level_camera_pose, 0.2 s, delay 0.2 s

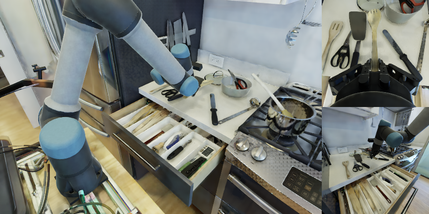R 150 538 893, 26 91 31, 76 0 -66, 22. Camera 618, -1 58 82, 100 2 0
R538635473526591531576500434022

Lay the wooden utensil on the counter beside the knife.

R538637473527591531575500434000
